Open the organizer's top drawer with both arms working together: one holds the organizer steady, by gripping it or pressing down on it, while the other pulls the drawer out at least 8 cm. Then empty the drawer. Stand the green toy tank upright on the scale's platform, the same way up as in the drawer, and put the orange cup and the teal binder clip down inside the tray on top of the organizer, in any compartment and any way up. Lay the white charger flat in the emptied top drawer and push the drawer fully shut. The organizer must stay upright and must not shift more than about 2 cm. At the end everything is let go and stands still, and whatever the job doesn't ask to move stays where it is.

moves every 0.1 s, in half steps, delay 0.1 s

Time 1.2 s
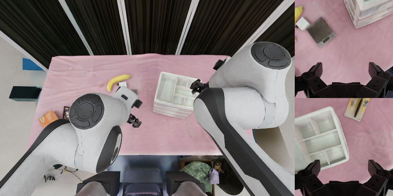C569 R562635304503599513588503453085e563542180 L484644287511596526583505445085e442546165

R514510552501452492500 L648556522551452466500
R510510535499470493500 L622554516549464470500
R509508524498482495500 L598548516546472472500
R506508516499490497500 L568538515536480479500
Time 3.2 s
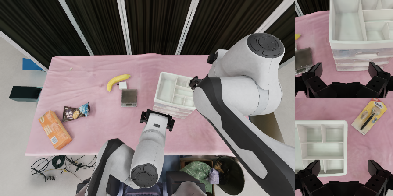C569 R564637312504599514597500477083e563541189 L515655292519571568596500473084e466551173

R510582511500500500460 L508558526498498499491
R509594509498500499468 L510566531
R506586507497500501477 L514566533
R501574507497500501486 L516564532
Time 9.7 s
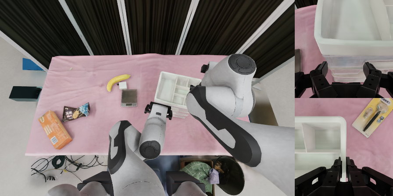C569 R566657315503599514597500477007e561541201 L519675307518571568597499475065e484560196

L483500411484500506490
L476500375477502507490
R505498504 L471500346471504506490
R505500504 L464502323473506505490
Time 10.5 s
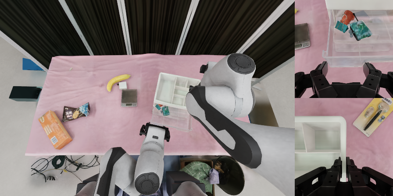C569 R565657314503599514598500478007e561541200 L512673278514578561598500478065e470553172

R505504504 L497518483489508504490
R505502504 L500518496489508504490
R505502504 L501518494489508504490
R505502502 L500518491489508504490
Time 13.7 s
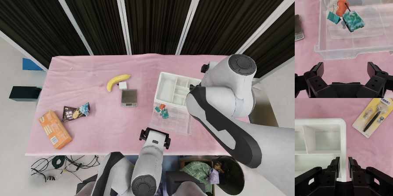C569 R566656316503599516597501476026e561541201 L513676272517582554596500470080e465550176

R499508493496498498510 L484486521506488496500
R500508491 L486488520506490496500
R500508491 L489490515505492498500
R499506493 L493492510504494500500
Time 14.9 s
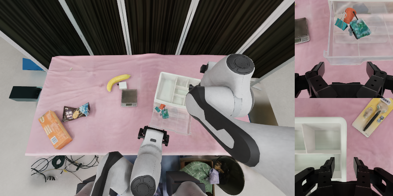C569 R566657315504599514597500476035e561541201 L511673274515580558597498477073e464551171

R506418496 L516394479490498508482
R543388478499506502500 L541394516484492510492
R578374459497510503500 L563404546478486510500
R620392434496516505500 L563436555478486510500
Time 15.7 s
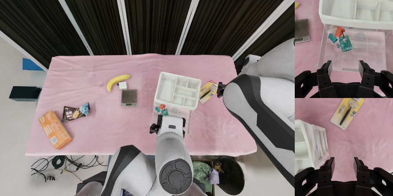C569 R589636302504600508594499465035e565542184 L522652277507588546599498487050e461555157

R646454417490516507500 L503514508493500506500
R629458429493512506500 L502514505494500504500
R616462439493510506500 L501512507494500504500
R589470455496506505500 L500508509
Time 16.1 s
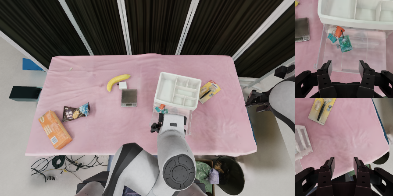C569 R612629289502600502589499455035e567543178 L523653277506589545599499488050e462555158

R568478467496504505500 L501506507
R541486483 L502504505
R520494494
R510500502
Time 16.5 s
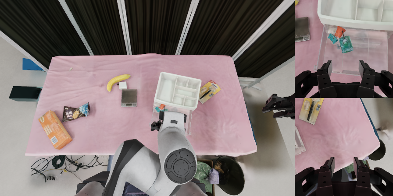C569 R621626283500600501587500451035e567543177 L523654279505590543599500488050e463554160

R506502505
R506502505
R506502505
R506502505
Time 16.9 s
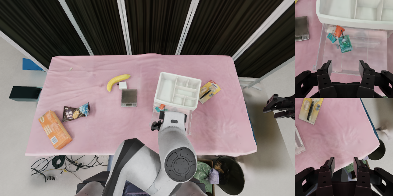C569 R622626283500600500588500452035e567543177 L523654278505590543599500488050e463554161

R505502504
hold
hold
R495498502
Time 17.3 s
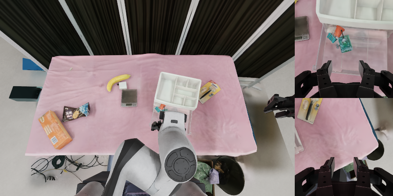C569 R623626283501600499588499453035e567543179 L523654278505590543599500488050e463554161

R495498502
R493498501
R495500502
R496500500
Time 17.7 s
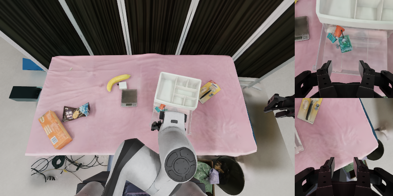C569 R623626284501600499588499453035e567543179 L523654278505590543599500488050e463554161

R496500500
hold
hold
hold
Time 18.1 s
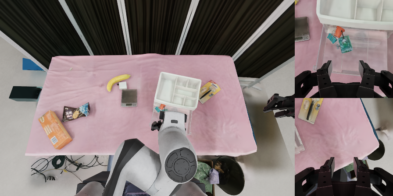C569 R622626284500600500588500453035e567543179 L523654279505590543599500488050e463554161

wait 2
L501510507485492500500
L502516514472484498500
L509526528454474499500
L519528540443470496500
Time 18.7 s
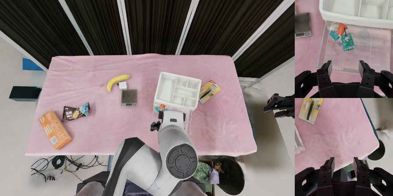C569 R622626284500600500588500453035e567543179 L522656278502592538600501493050e465554163

L530530545440470492500
L535526544441472489500
L538528537451478487500
L539530531462484487500
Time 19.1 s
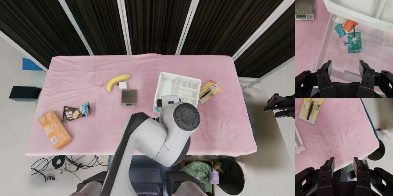C569 R622626284500600500588500453035e567543179 L521663284495599514600504509050e470552181

L537530521476490489500
L534532513484496491500
L532522506491498491500
L526510505494500493500
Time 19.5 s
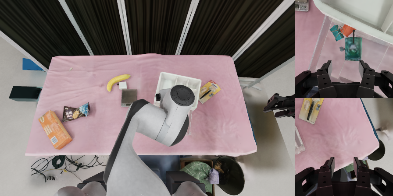C569 R622626284500600500588500453035e567543179 L523669287497600502599503515050e473552193

L522498510496502494500
L520492514499502493500
L518490513499502493500
L518492513499502493500
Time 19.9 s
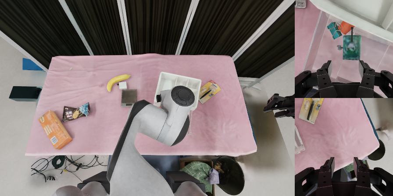C569 R622626284500600500588500453035e567543178 L524671286497600501599502515050e474553194

L513494510
L507496508
L503498503
hold
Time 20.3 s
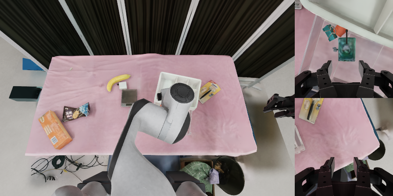C569 R622626284500600500588500453035e567543178 L526670288500600500599500515050e475553194

hold
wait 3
L499510502
L500518504
L501526507
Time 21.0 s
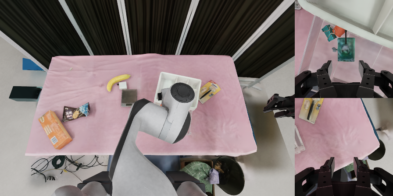C569 R622626284500600500588500453035e567543178 L526670288500600500599500514050e475554194

L502528510
L501520512
L502512510
L504504511
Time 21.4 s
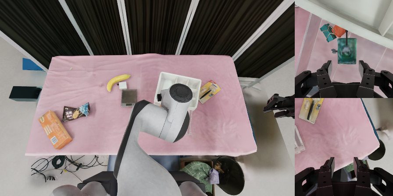C569 R622626284500600500588500453035e567543178 L526674288500600498599501514050e477555195

L505500509
L505498509503500499460
L503498508503500499460
L503500508503500499460
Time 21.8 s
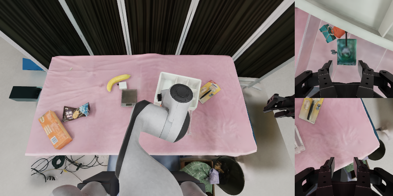C569 R622626284500600500588500453035e567543178 L526674288499600499599501514043e478556195

L502500505503500499462
L501502503503500499467
L501502503503500499467
L499502502502500501467
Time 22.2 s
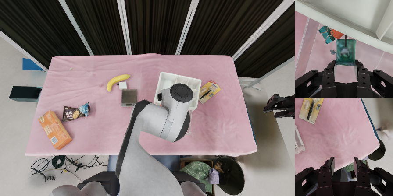C569 R622626284500600500588500453035e567543178 L526674289500600500599500514033e478556195

hold
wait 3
L495480491
L493458481
L493432477
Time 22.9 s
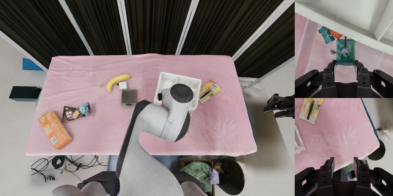C569 R622626284500600500588500453035e567543178 L526674289500600501599500514033e478555195

L490414469
L462406467494500499490
L433404469492504499490
L386430481487508499490e391446488
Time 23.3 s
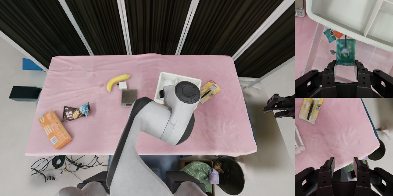C569 R622626284500600500588500453035e567543178 L526661290499600506599500512033e473552190

L350460487486512498490e407458486
L337514509485520500490
L336552531486524502490
L362590551488524503490
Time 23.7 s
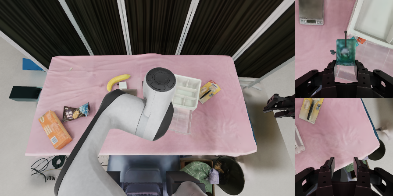C569 R622626284500600500588500453035e567543178 L506652293500600506600499507033e462547188

L395598551487522500490
L436590548487518494490
L454590558486518487490e253512724
L462596575489518482490e257542723
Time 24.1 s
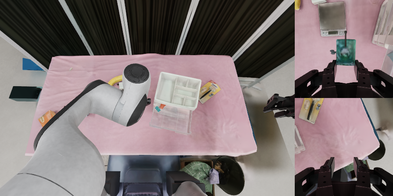C569 R622626284500600500588500453035e567543178 L485662304491599505600509497033e451545204

L457620584486518478490e291572717
L453644584480518480490
L460644569481516485490
L469630563484516491490
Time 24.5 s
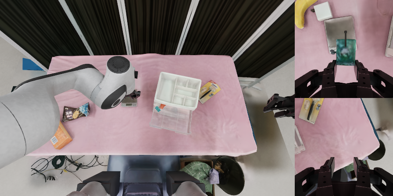C569 R622626284500600500588500453035e567543178 L474672318496600506599504488033e426549226

L486606551487516494490
L493586539491514496490
L506566520492512499490
L511554505491510500490
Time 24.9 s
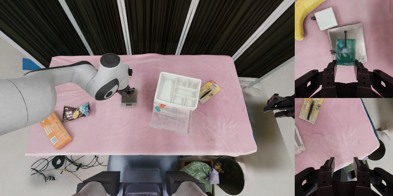C569 R622626284500600500588500453035e567543178 L468682327500600503599500484033e416557239

L514546493493508501490
L512542488492506503490
L509542484492506503490
L507544485492506503490
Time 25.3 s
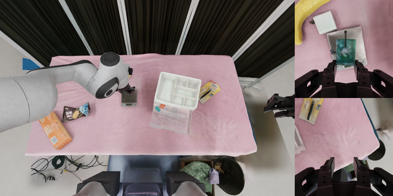C569 R622626284500600500588500453035e567543178 L468683329501600504598500482033e415559241

L507540485491504500490
L507532490493502501490
L504518495
L502506501
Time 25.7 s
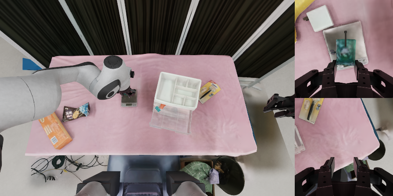C569 R622626284500600500588500453035e567543178 L469689327500600500598500479033e415561244

L501496503
L499492502
L498492499
L499494497
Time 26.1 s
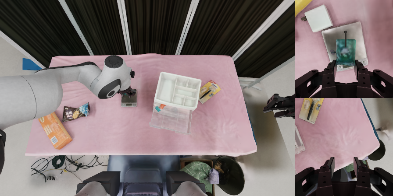C569 R622626284500600500588500453035e567543178 L470689328500600500598500480033e414563245

L498494495
L498494495
L498496495
L498496495
L498496495
L498496495
L498498495
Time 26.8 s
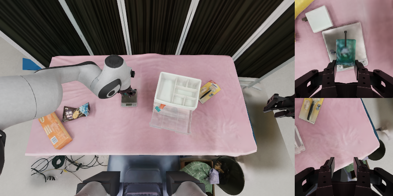C569 R622626284500600500588500453035e567543178 L470689328500600500598500480033e415562245

L498500495
L498502495
L499502497
hold
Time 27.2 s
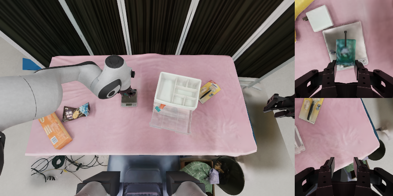C569 R622626284500600500588500453035e567543178 L469689327499600500598501479033e415562244

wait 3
L499528502
L501556503
L503570503
L511578505
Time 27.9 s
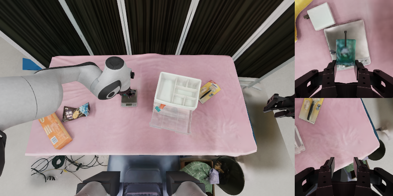C569 R622626284500600500588500453035e567543178 L468691326497600500598503480033e415562245

L517574506499500493490
L517566510501500494490
L518548515501500494490
L517532516
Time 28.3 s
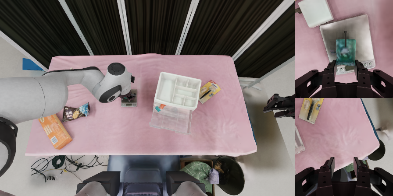C569 R622626284500600500588500453035e567543178 L468699325498600499598502480033e415566249

L515520520
L514514522
L514514522502500495517
L513514519502500495517
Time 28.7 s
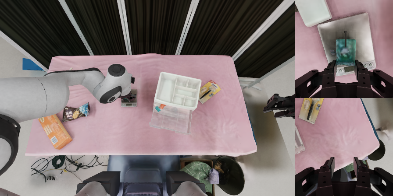C569 R622626284500600500588500453035e567543178 L468701325498600499598502480033e414567250

L512514517502500496517
L508512510501500498511
L506508507
L503504503
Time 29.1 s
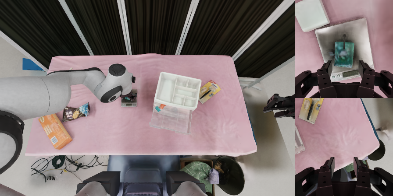C569 R622626284500600500588500453035e567543178 L470702327500600500598500480050e414569251

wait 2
L496496498
L497496497
L497496497
L497496497
L497496497
L497496497
L497496497
L497496497
L497496497
L497496497
L497496497
L497498497
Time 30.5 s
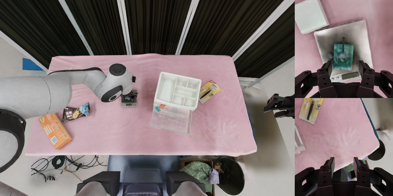C569 R622626284500600500588500453035e567543178 L470703328500600500598500480050e414570252

L498500495
L500500496
hold
hold
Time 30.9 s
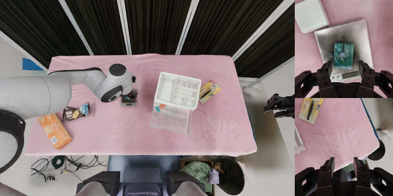C569 R622626284500600500588500453035e567543178 L470703327499600500598501480050e415569252

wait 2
L500462500
L500426500
L509380480503500499500
L515350458504500500500
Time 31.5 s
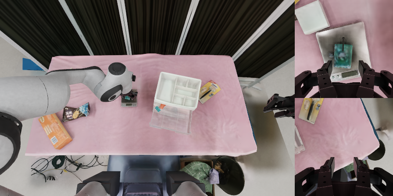C569 R622626284500600500588500453035e567543178 L471698328501600502598500481050e415566249

L528350418509500500500
L534362386514500502500e605368313
L534382382516500503500e657380290
L513424394516500507500
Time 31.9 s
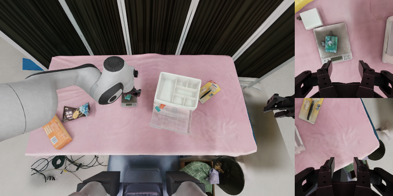C569 R622626284500600500588500453035e567543178 L479676320507600507598494482050e420553233

L493448409517500516500
L486456430519498515500
L510438425526498514500
L545414415533498509500e636524261
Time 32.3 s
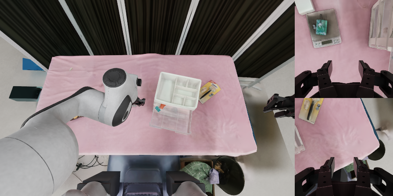C569 R622626284500600500588500453035e567543178 L484668306507599511599495484050e444544206

L587410406537500506500e594538266
L614416400539500502500
L628442407535498501500
L634464418532496497500
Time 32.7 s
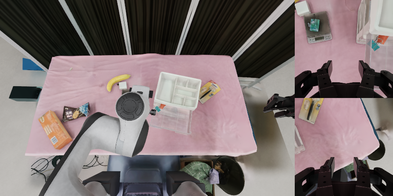C569 R622626284500600500588500453035e567543178 L497658293505596526599500484050e459547178

L623484433526496496500
L613494444522496495500
L591498460516496494500
L577496471511498494500
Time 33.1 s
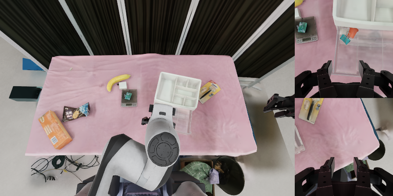C569 R622626284500600500588500453035e567543178 L514655282504592540599502486050e463553162

L554492483505498494500
L539492491
L528492497
L525496498496500494500
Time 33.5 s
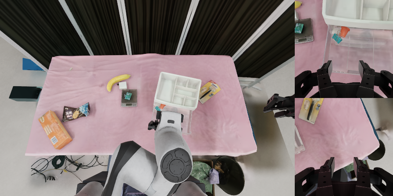C569 R622626284500600500588500453035e567543178 L520655279503590544599503487050e465556158

L526496496496500494500
L526496496496502494500
L521498497
L514500498
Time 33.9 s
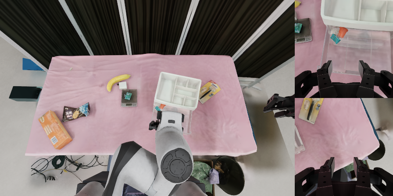C569 R622626284500600500588500453035e567543178 L521654279505589544599500488050e465556158

L507502499
hold
hold
L499504497
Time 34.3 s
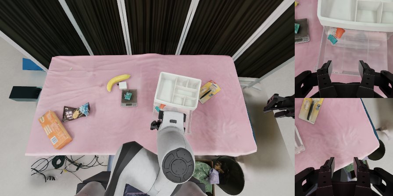C569 R622626284500600500588500453035e567543178 L523654279506589544599500487050e465556158

L502504496
L502502496
hold
hold
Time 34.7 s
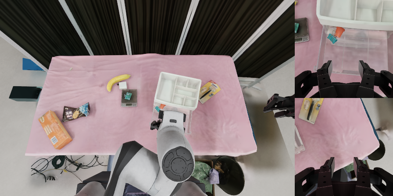C569 R622626284500600500588500453035e567543178 L523654279506590543599500486050e465556159

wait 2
L495498502501498503500e507508490
L489492504501496503500e520526470
L484486506503494503500e538554445
L481482507504492506500e560588417
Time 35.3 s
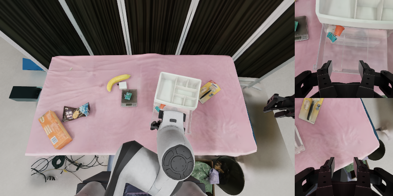C569 R622626284500600500588500453035e567543178 L523654279507591541599499487050e466557158

L482484505507494508500e577624399
L489490506510496507500e588652393
L495496506514500508500e590666398
L497500512516502509500e580662416
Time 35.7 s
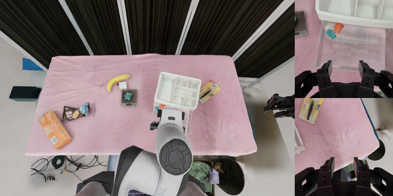C569 R622626284500600500588500453035e567543178 L523654277509592537599496488050e473567150

L495500515516502509500e564636437
L490496517514500508500e543600458
L485492518512498508500
L485490518511496505500
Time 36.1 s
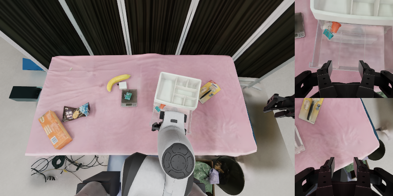C569 R622626284500600500588500453035e567543178 L524655277508592539599498485050e481581142

L488490517509496504500
L489492515507496503500
L491492511505496502500
L492496507
